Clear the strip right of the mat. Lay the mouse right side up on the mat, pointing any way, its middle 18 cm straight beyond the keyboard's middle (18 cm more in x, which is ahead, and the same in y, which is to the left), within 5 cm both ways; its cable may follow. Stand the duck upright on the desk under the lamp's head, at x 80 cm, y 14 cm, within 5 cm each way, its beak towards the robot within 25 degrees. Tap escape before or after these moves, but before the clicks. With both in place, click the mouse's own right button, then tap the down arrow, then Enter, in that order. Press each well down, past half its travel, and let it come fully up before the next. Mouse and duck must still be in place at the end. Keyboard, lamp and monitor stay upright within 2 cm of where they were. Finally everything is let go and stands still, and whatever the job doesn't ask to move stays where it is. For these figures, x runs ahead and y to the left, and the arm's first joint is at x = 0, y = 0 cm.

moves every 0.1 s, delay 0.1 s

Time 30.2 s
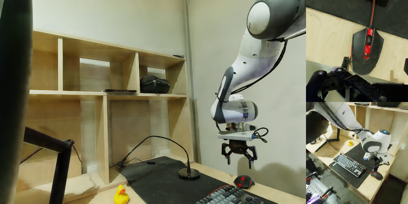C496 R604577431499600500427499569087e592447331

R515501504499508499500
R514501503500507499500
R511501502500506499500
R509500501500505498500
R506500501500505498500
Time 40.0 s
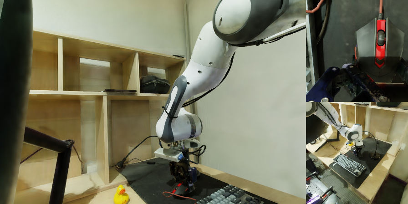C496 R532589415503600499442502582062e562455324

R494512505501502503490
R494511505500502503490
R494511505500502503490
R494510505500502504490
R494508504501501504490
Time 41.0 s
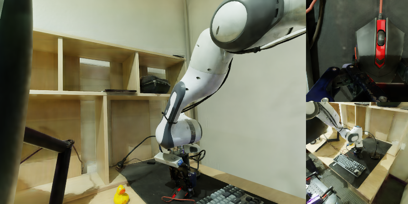C496 R532594415503600499443502582062e561458326

R496502503500501503490
R497502502
R499501502
hold
hold
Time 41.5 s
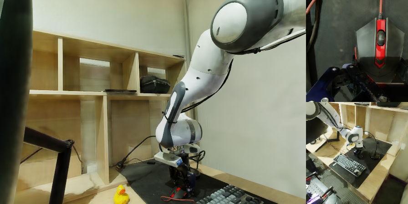C496 R531594416500600499445501583062e562458326

hold
hold
R500501500500499500526
R500501500500499500526
R500501500500500500526
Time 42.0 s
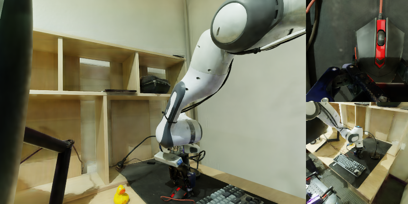C496 R530594416500600499444500583066e562458326

R500501499500500500519
R501500499500500500510
hold
R501499499
R501499499
R501499498
R501499498
R500499498
R500499498
R500488498
R501477498
R499461498500500500477
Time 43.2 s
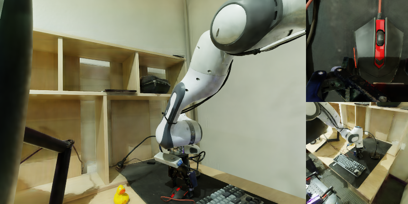C496 R530594417500600500444500583088e562458326

R498447496499500499477
R493454492498500498460
R487465489498500497460
R485483488499501497460
R485497488499502496460
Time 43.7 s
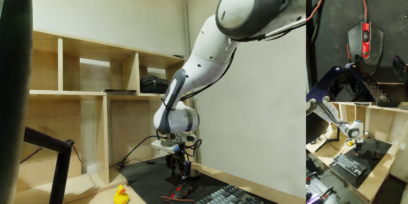C496 R525581418496600501443497582051e564453323

R488507491499503495460
R491512493499503495463
R496516497499503495473
R498517500499503496482
R500516502500503496491
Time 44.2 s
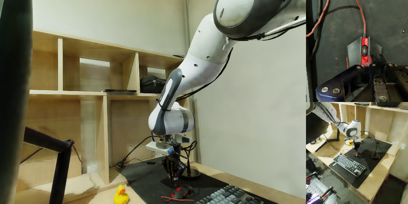C496 R521583414497600500443499582004e561453322

R499511503500503497500
R499510503501503497500
R498509504501503498500
R498510504501503498500
R498512504501503498500
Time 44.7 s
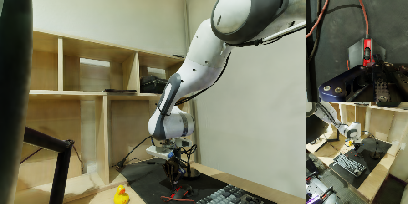C496 R521587414499600499443500582000e560456323

R498511503501503498500
R499511503501503498500
R500510503501503498500
R501510502501503498500
R501510502500503498500
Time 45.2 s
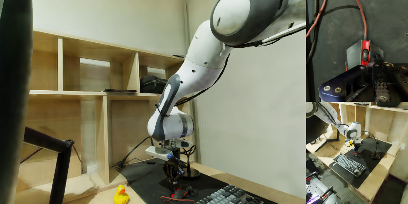C496 R520587414498600499443500582000e560456323

R501510502500503498500
R502509502500503498500
R503509501
R504508500
R505507500
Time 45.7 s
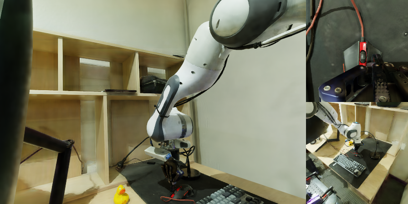C496 R519588415498600500445499583000e560457324

R505507499
R505507499
R505507499
R505507499
R505507499
R505507499
R505507499
R505502499500497498500
R505497499500495498500
R505488499500491498500
R505480499500487498500
R512471496500482498500
R517462493499480499500
